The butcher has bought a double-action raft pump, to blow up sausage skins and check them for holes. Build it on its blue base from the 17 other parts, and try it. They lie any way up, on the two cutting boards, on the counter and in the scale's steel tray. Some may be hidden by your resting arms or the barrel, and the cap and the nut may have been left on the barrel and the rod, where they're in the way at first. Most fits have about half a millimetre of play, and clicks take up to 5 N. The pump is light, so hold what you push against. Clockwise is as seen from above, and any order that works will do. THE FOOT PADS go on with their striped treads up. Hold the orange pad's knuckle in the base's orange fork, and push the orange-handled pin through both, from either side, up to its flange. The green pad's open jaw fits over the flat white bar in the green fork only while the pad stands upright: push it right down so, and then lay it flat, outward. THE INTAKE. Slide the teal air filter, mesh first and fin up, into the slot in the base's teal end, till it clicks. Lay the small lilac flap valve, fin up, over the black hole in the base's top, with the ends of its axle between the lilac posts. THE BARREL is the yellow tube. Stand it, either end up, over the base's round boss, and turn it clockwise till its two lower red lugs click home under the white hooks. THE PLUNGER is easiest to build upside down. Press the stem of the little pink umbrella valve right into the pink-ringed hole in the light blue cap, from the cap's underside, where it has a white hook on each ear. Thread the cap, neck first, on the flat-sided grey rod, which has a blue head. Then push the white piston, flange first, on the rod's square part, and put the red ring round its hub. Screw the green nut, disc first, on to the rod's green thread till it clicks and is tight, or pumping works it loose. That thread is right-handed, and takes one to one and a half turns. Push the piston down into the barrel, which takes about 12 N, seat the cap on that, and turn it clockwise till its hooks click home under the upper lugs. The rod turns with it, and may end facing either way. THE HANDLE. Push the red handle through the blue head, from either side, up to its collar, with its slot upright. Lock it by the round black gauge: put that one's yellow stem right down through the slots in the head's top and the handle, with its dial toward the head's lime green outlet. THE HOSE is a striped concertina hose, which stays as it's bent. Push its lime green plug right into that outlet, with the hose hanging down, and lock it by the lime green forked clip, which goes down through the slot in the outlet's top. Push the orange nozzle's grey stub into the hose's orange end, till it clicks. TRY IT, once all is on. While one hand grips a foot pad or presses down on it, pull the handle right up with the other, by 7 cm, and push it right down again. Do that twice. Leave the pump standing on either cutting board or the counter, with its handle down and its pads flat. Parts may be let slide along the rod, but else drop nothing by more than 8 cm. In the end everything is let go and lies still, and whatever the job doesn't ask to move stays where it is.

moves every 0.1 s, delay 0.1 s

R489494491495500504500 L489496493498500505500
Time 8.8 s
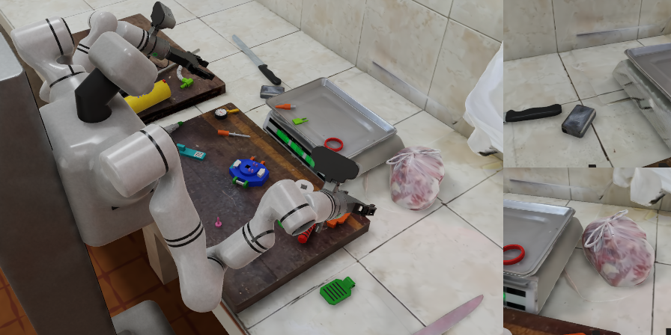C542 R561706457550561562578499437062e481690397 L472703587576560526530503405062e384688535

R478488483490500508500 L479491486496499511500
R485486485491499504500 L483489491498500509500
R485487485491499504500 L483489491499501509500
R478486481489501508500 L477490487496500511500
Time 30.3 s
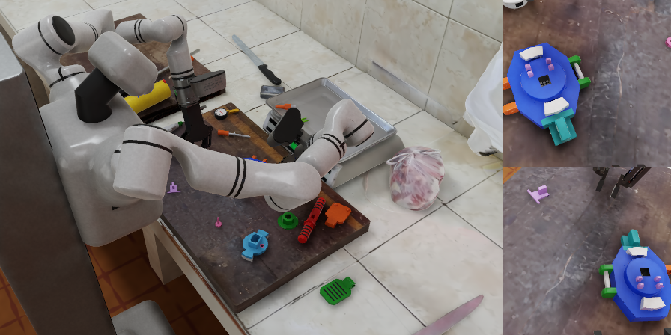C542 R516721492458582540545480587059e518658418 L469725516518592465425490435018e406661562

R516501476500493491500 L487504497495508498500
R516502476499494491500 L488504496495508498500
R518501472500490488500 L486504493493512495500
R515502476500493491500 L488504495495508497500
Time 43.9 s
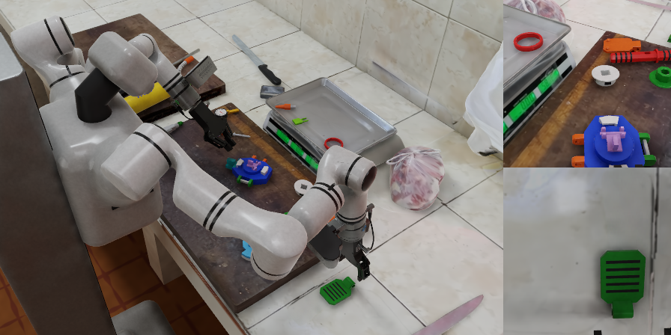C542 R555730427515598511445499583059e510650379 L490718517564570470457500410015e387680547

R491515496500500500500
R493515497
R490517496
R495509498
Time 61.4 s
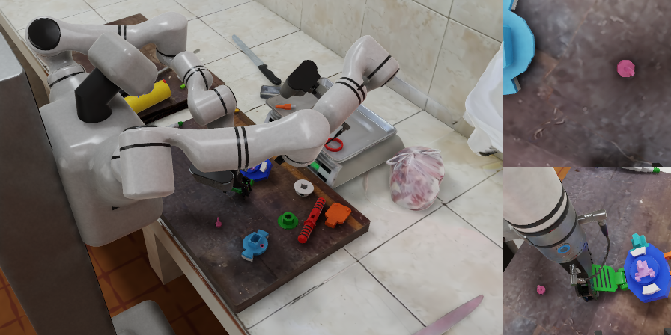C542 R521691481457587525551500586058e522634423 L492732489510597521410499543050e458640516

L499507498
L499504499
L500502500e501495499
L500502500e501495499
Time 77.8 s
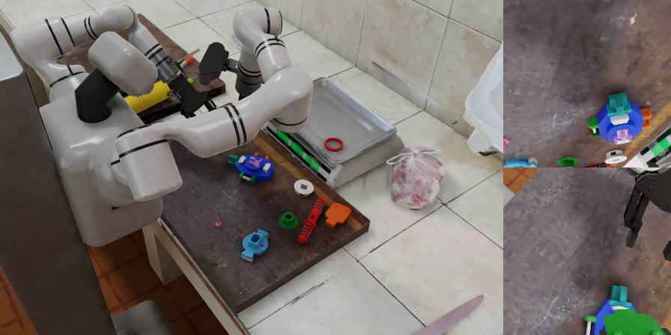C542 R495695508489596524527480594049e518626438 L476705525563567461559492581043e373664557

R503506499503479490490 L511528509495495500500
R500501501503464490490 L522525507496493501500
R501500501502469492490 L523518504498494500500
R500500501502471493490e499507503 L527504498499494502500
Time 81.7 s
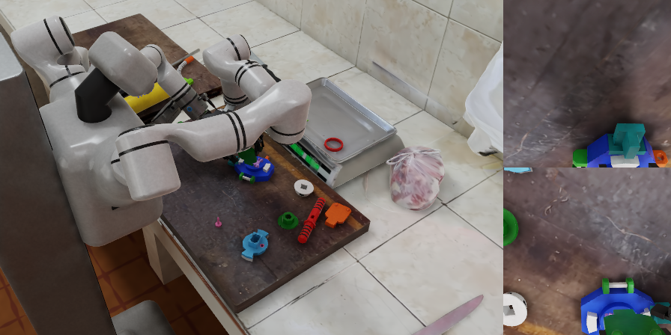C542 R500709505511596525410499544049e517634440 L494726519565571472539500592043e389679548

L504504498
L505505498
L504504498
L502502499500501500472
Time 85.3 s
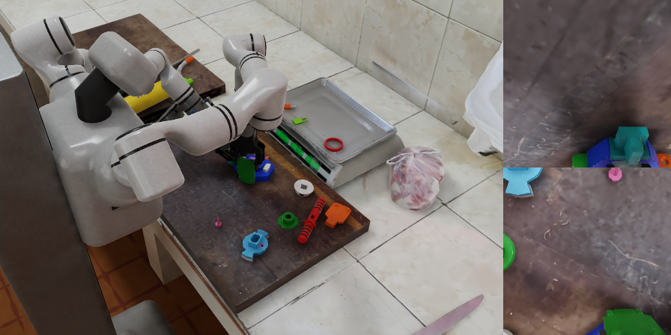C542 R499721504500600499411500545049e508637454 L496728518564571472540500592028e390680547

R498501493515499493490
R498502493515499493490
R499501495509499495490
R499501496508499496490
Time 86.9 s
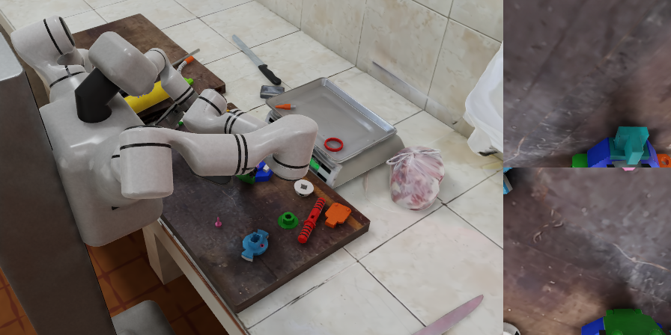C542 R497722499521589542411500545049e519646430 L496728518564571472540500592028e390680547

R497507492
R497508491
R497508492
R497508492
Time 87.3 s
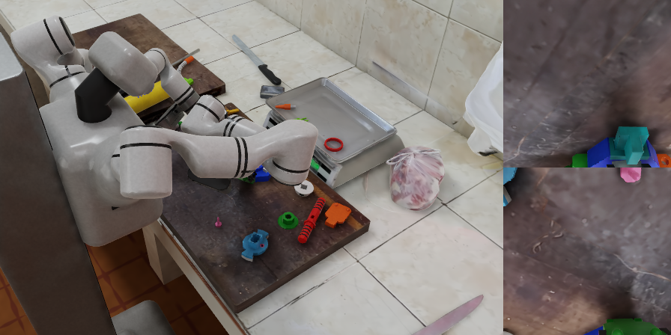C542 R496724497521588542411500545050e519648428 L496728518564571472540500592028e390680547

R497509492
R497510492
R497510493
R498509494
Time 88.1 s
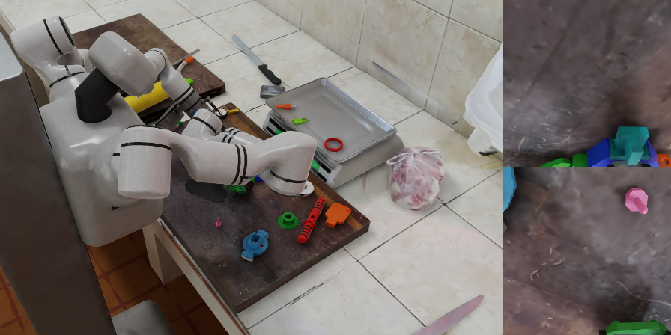C542 R494730494521588542410500544050e518652426 L496728518564571472540500592028e390680547

R499507497
R499508497
R499506497
R500504498
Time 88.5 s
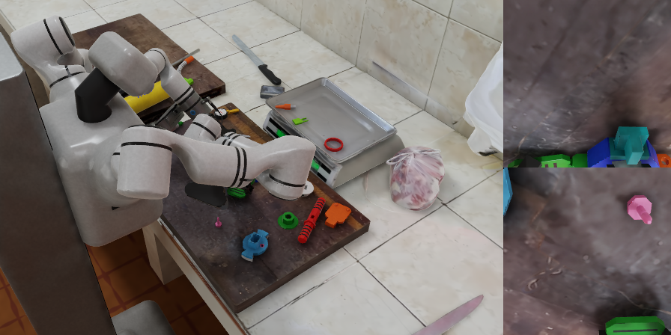C542 R494732493521588542410500544050e518654426 L496728518564571472540500592028e390680547

R500502498
R500501498
R500501498
R500501498
R500501498
hold
R500501499499501500514
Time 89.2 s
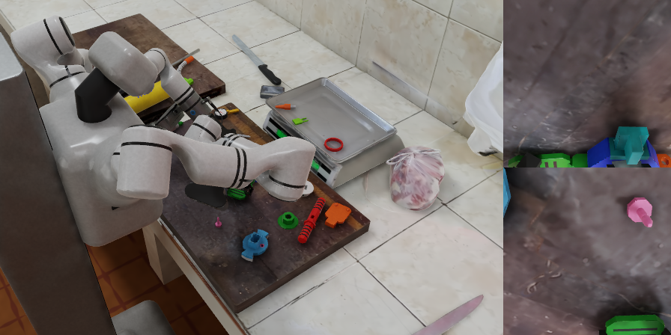C542 R494733493521588542411500545050e518654425 L496728518564571472540500592028e390680547

R500500499499501500509
R500499502501500499506
R500498502
hold
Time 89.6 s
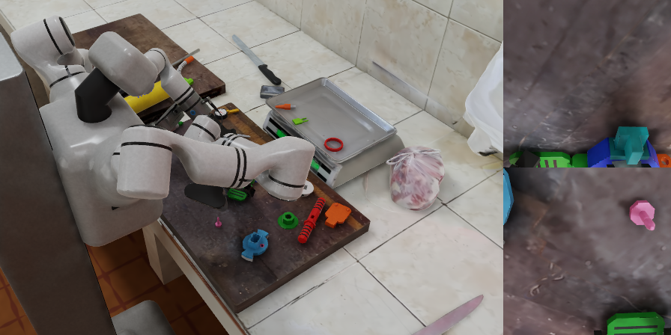C542 R494733493522588541411501545058e518654426 L496728518564571472540500592028e390680547

hold
R506488502498498501500
R513476503496496502500
R525472510496497503500
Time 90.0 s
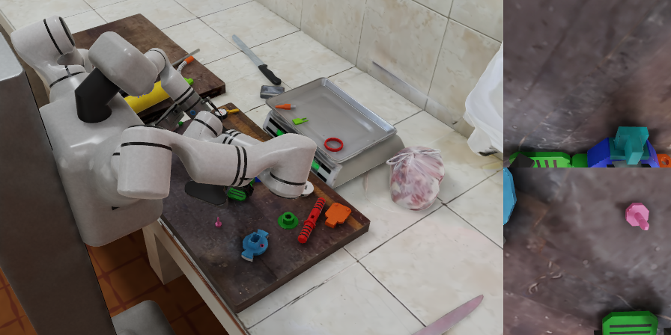C542 R494731493518590540410500543058e519651425 L496728518564571472540500592028e390680547

R528475512495497505500
R527477513495499505500
R511473505496505506500
R496471498496508506500
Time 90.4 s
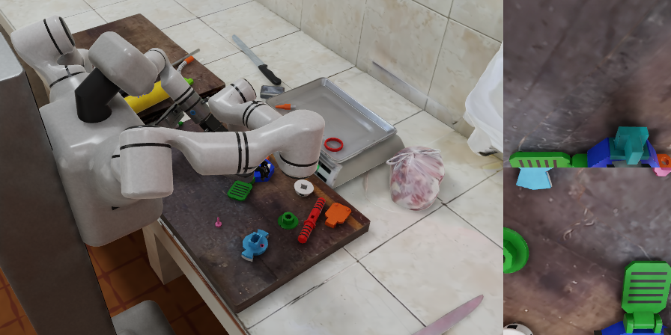C542 R502720497510594534408495540058e522638424 L496728518564571472540500592028e390680547

R492474494496507505500
R497483496498505502500
R496488496498502499500
R493490495497499497500
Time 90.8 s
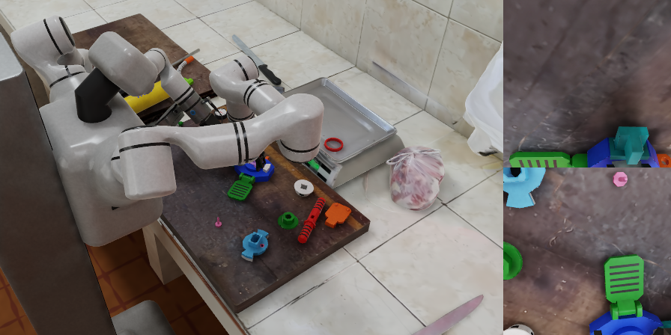C542 R499712495507595529413492548058e522631426 L496728518564571472540500592028e390680547

R491490496498498496500
R493493496498498497500
R494495497498498498500
R495495498499499498500
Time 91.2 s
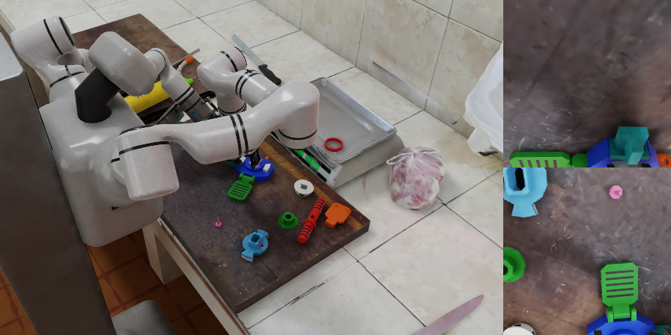C542 R496708494510596526412496547058e521628430 L496728518564571472540500592028e390680547

R495495498499499498500
R495496497499499498500
R496496497499499498500
R497497498
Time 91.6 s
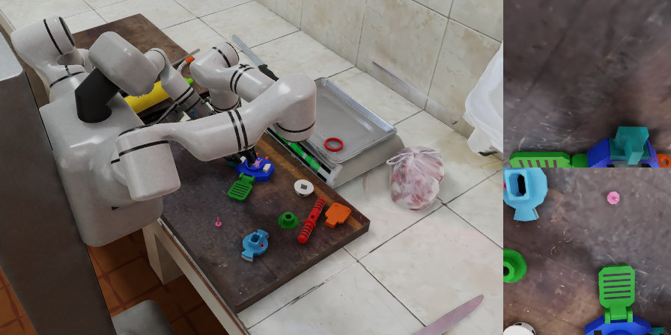C542 R494707493511596525411499546058e520626433 L496728518564571472540500592028e390680547

hold
hold
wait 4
L499498499
L499496498
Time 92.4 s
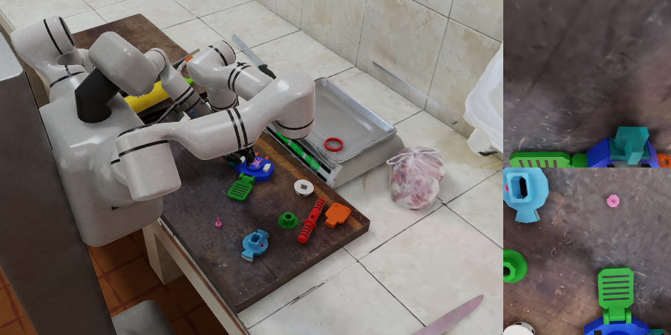C542 R494706492512596524411500545058e520625433 L496728518564571472540500592028e390680547

L498497495500499499490
L497498494
L497499492
L497500493499499500490
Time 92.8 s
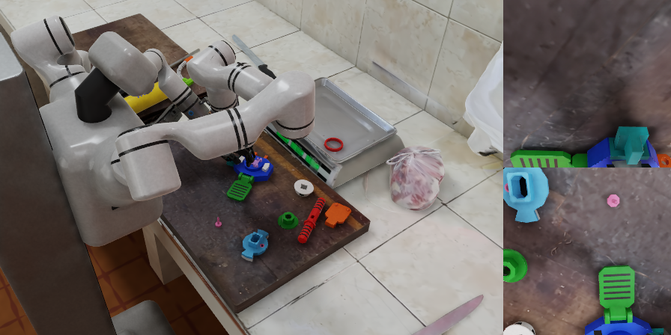C542 R494706492512596524411500545058e520625433 L495728518565571473539499592028e389681547

L497501493
L498503494
L500503496
L500502498499500500514
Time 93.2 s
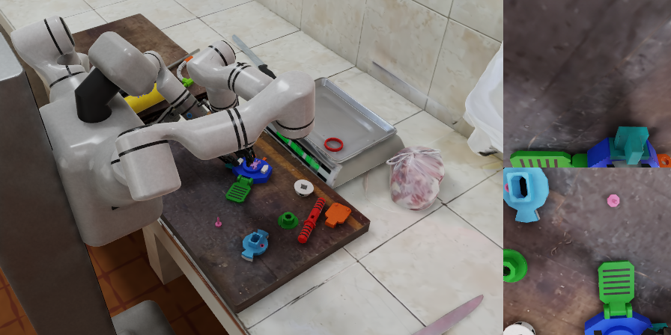C542 R494706492512596524411500545058e520625433 L494728516565571474538499593028e388682545

L500501498499500500510
L499501498500500500507
L499501498
L499501497
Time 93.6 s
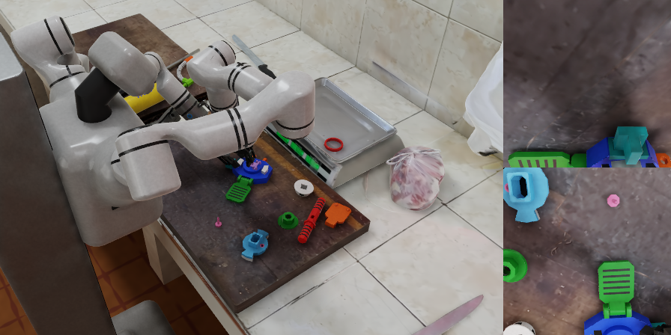C542 R494706492512596524411500545058e520625433 L495728516566571474537499593037e388682545

L499500498
hold
hold
hold
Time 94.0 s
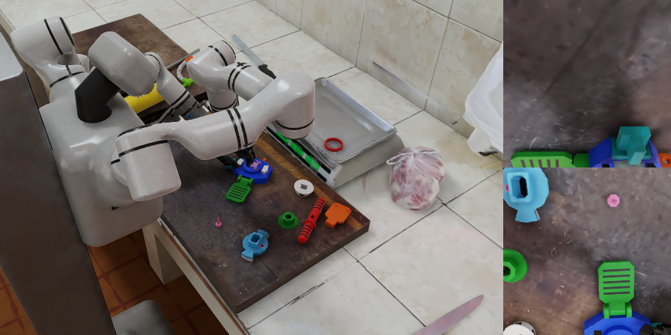C542 R494706492512596524411500545058e520625433 L494728515566571474538499593037e388682545

hold
R514504497502501498500 L491491504
R528509494504501497500 L482481507
R524507493502502498500 L486485508
R524507493503503498500 L486488507
R529508494505502498500 L484484508
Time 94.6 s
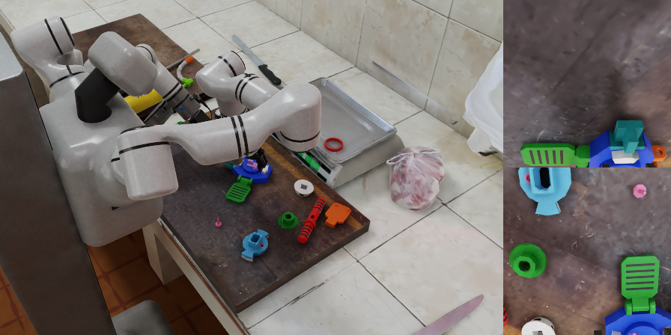C542 R502708491515595528411501546058e522627426 L489723517566571473538500593037e384679547

R534510490504502498500 L483483509
R534510490504503498500 L490491506
R535511490504503497500 L496498503
R533511490504503497500
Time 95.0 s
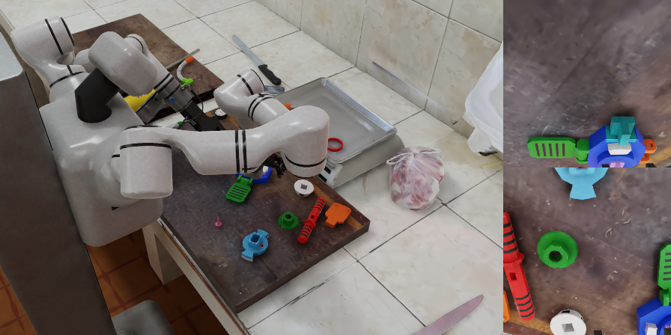C542 R514712488519592534412501548058e523630414 L484718519566571474538500593037e380676549

R533510490505503498500
R536510489505503498500
R536510489504504497500
R535510490504504497500e494512474
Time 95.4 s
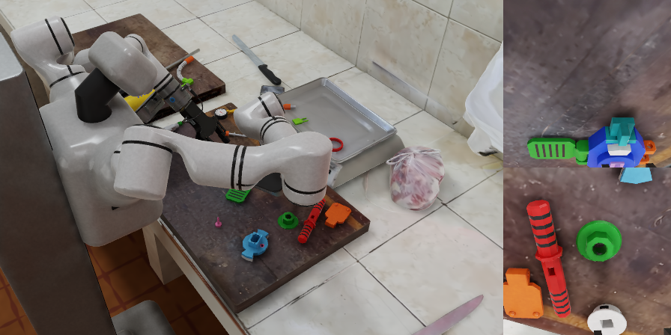C542 R527716485524589540413501550058e522634402 L484718519565571474538500593037e380676549

R535511490505503498500e493513474
R534511489505503498500
R533511489504503498500
R531509491504503498500
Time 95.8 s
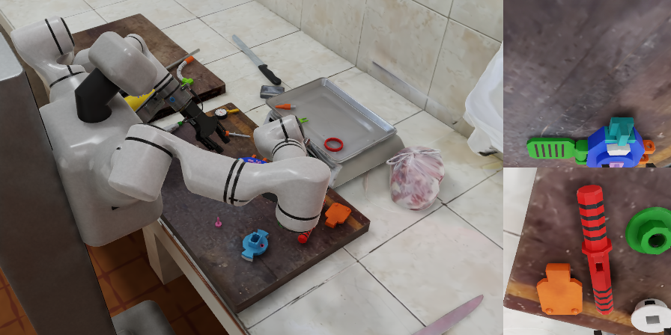C542 R539719482528585544414501552058e520638393 L484718519566571474538500593037e380676549

R528508491504503498500
R522507492503502499500
R518506494502501499500
R515504495502501499500
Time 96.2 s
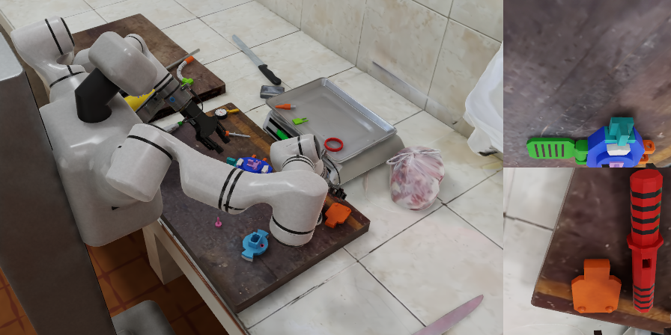C542 R549722479531582548416501554058e518640388 L484718519566571474538499593037e380676549

R512504496
R509504496501502500500
R508502497
R507502497501501500500
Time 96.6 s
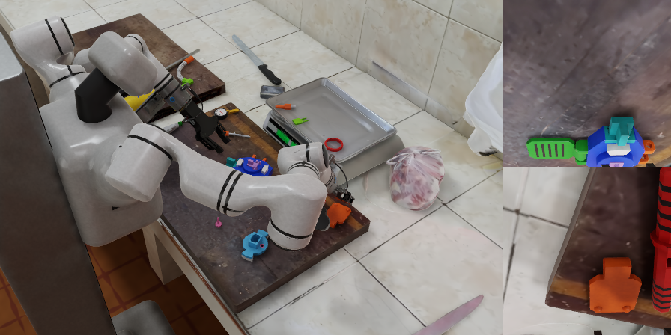C542 R554724478533581549416500555058e517641387 L484718519566571474538499593037e380676549

R508502497
R508503496501501499500
R506502497
R503502498
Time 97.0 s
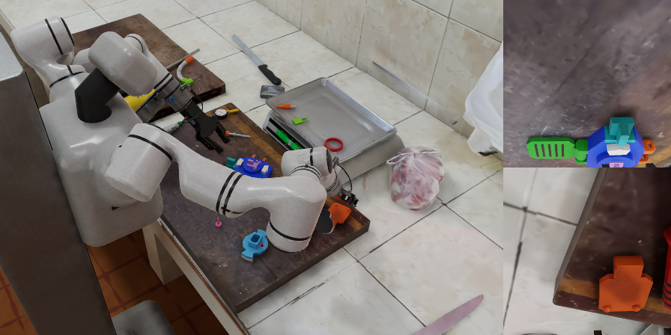C542 R557724477533580550416500555058e517641386 L484718519566571474538499593037e380676549

R502501500
hold
hold
hold
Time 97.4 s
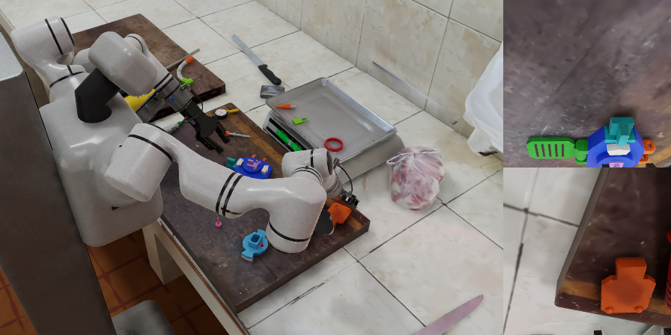C542 R557725477534580550417500555058e516642386 L484718519566571474538499593037e380676549

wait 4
R498508497
R497514495
R496515494500500500500
R499511499
R501509503
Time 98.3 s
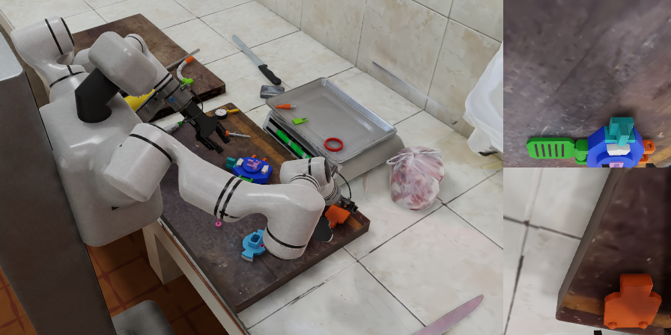C542 R556729476534579551417501555058e515644386 L484718519566571474538499593037e380676549

R502508504
R502506505
R501503503
R501503503
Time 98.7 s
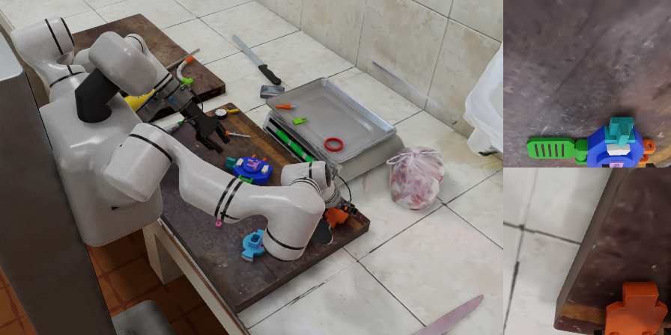C542 R557732477534579550417501555058e516647387 L484718519566571474538499593037e380676549

R502505503
R502506504
R502503503
R501501502500500500477
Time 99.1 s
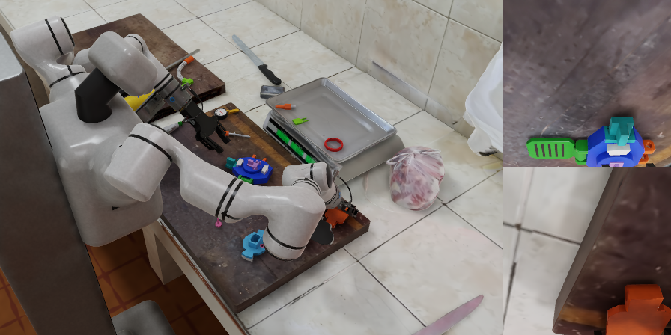C542 R558734478534579551417501555058e516648388 L484718519566571474538499593037e380676549

R500500501500500500477
R499500501500500500485
R499500500500500500488
R499500500500500500488
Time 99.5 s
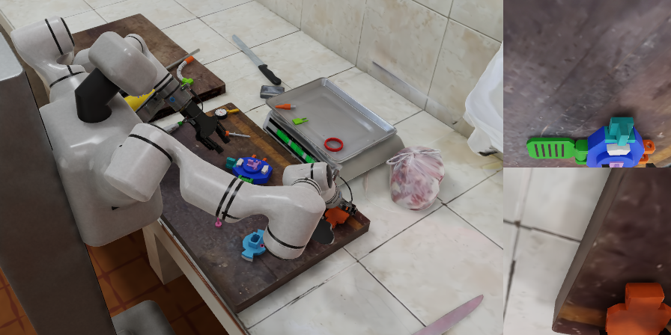C542 R558734478534579551417501555049e516648389 L484718519566571474538499593037e380676549

R499500500500500500488
hold
hold
hold
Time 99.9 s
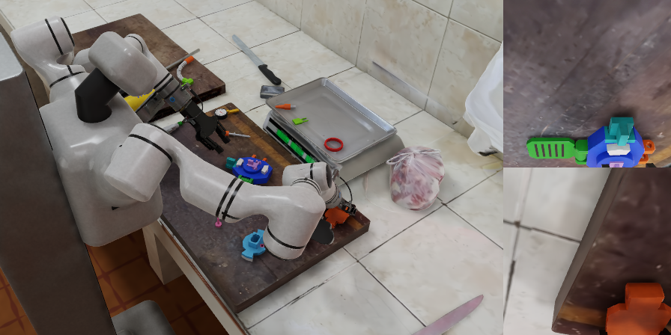C542 R558734478534579551417501555049e516648389 L484718519566571474538499593037e380676549

hold
R498486503501501502490 L505493507494497497522
R496471506503501503490 L510487514488494495522
R500472507503501501490 L507492515491494497514
R495481512506504505490 L507491514490494496500
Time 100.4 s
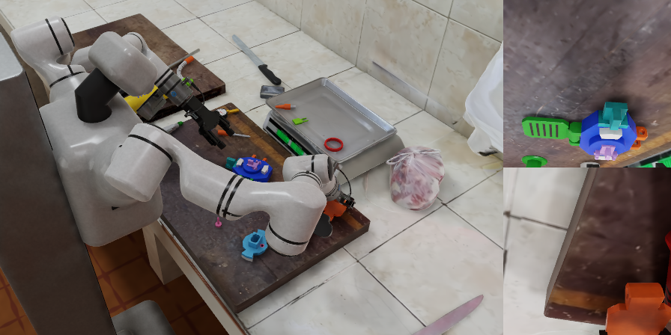C542 R557728480533579552417497556049e516645388 L487714522570565470534506594057e378676549

R487484521511506511490 L510486516486494494500
R484484528514506513490 L506492514474482504500
R484488526513507513490 L501500505463472515500
R484490526512507514490 L500501498460471517500
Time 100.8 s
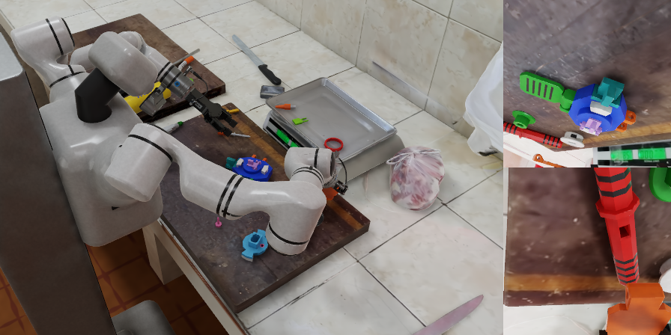C542 R552721488526574562424476560049e516645388 L490710527575557467513536592058e376676547

R484489527512507514490 L501500500461471516500
R485489527512507514490 L501501499462471516500
R484489527512506514490 L500502499462471517500
R484489526512506515490 L505494507471482507500
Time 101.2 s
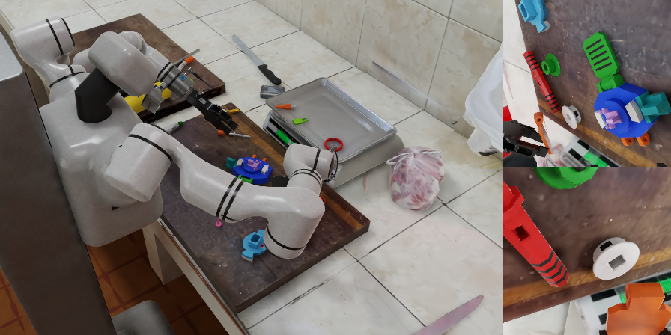C542 R546717498519568571435455561049e516649389 L490710527575557467470575559058e377679545

R484489526512506516490e495521506 L510486514482492496500
R484489527511505516490e494522508 L513484520483494494500
R483491527511505517490 L512484518482495495500
R483490527511505517490 L513484519482495495500
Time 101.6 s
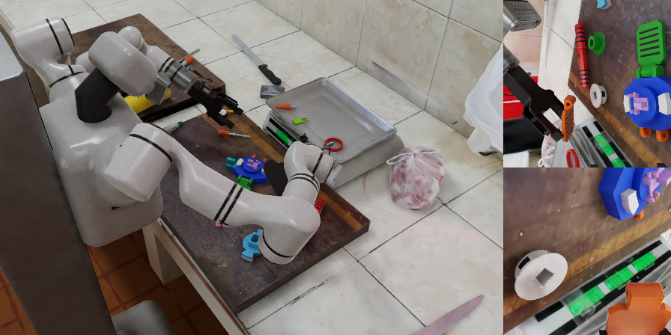C542 R538712510510557581455430555049e514657392 L493705533581545462461589522058e379681544

R484489526511504517490 L513484517482496495500
R484488527510504517490 L513483518482496495500
R484490527510504517490 L513483517482497495500
R483489528510503517490 L512485515484498495500
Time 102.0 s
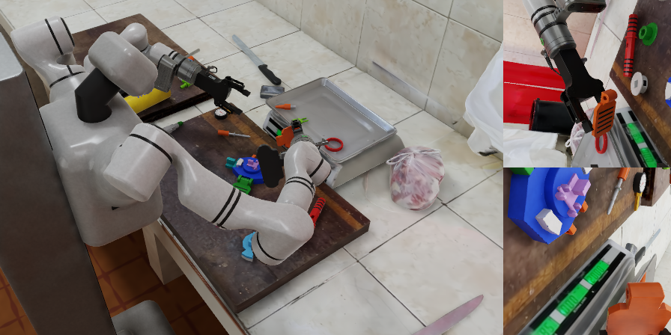C542 R532708520504548588474416547049e512664396 L498698540586531458466594499058e383681545

R483489527510503518490 L511486513485499495500
R482489527509502518490 L507492507491500498500
R483489527509502518490 L503498501497500500500
R489493517506501511490e489515515
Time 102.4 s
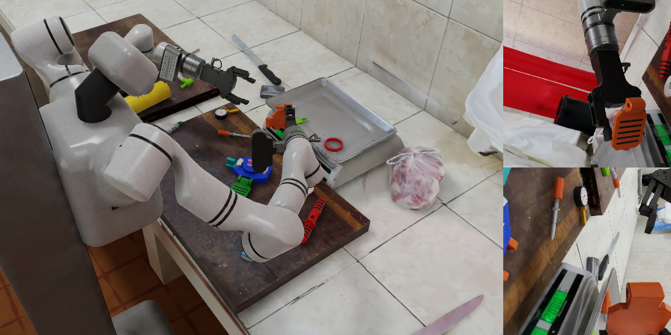C542 R525703532496533594501406533049e508672404 L502693545588517456472594481058e390681546

R490495514504500509490
R492495514504500509490
R491494515505500510490
R492495512504501508490
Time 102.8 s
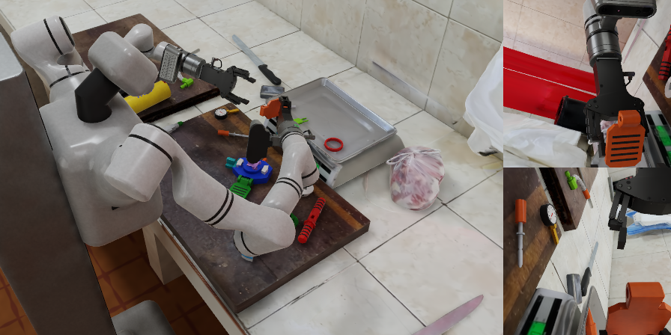C542 R521700538493525596514405526049e504677410 L502693545588517456472594481058e390681546

R494497510503500506490
R496497508502500505490
R497497507502500505490
R496497507502500504490
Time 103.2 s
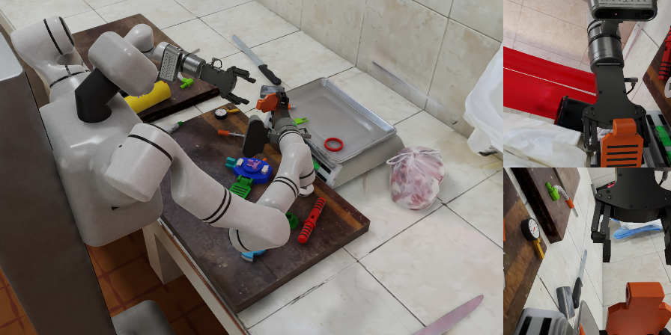C542 R519699542491521597522405522049e502679413 L502693545588517456472594481058e390681546

R497498506502500504490
R496497506502500504490
R498498505501501503490
R499499503
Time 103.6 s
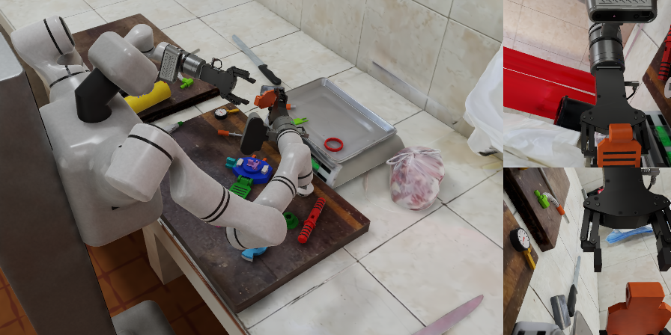C542 R518698544490518598528406520049e501680415 L502693545588517456472594481058e390681546

hold
hold
hold
L508502496499501500500
L515503494
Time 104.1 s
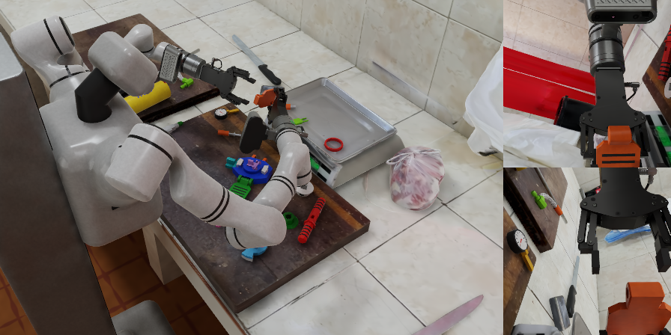C542 R517697544490517598528406519049e501680416 L502693545588517456472594480058e390681546

L516502493499502500500
L509500496
L508501496
L508501496
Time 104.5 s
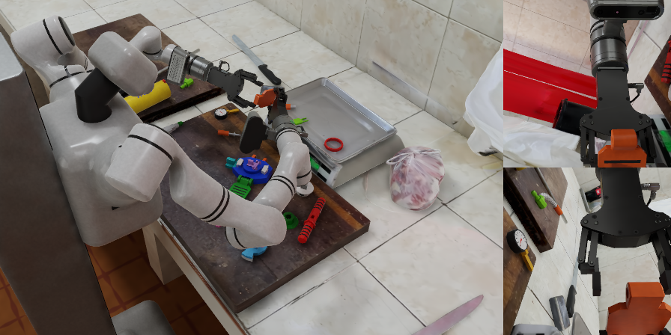C542 R517697544490517598528406519049e501680416 L507694543587517454471594480058e394681547

L508501496
L507501497
L505501498
L505501498
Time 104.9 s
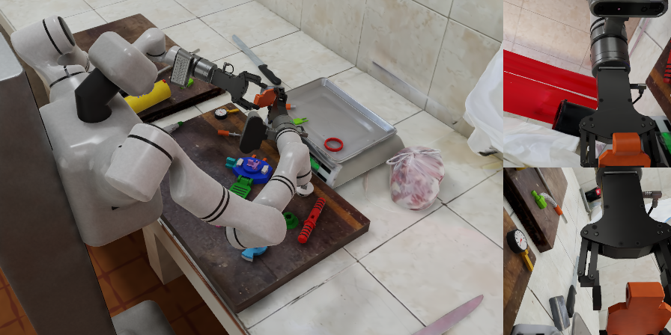C542 R517697544490517598528406519049e501680416 L510694541587517454471594480058e396681546

L506501497
L506501496
L504500498500500500477
L502500499499500500477
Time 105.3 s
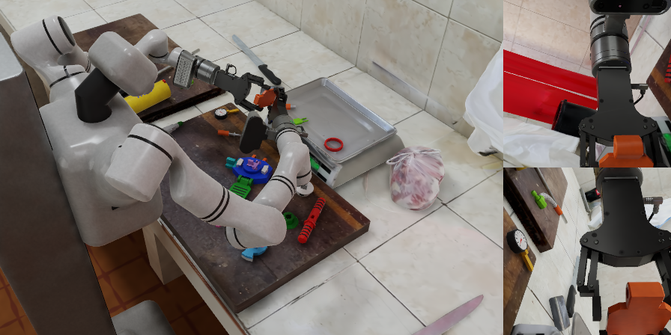C542 R517697544490517598528406519049e501680416 L511695540587517454471594480055e397681546

L501500500500500500485
L500500500500500500488
L500500500500500500488
L500500500500500500488
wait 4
R500500500500500501514
